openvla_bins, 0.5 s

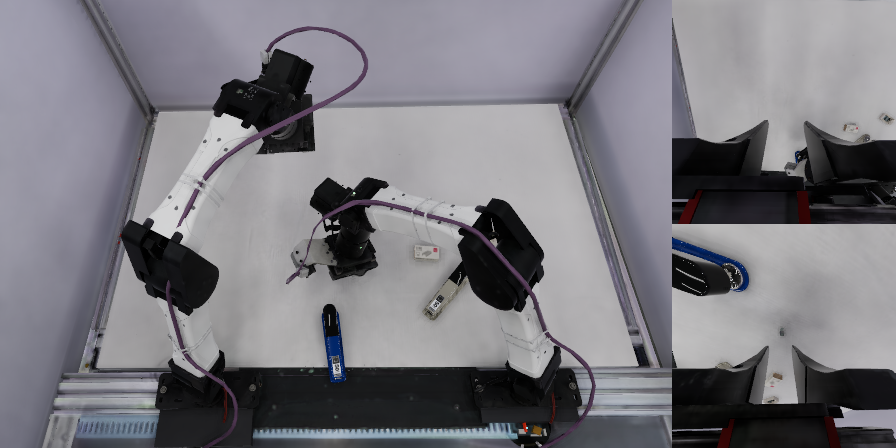R 40 88 990, -20 58 79, -41 -78 47, 39. L -93 -150 886, 0 -13 99, 100 -6 -1, 58. Camera 963, -3 -49 -87

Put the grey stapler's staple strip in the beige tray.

126 137 147 129 127 128 107 128 128 128 128 128 128 161
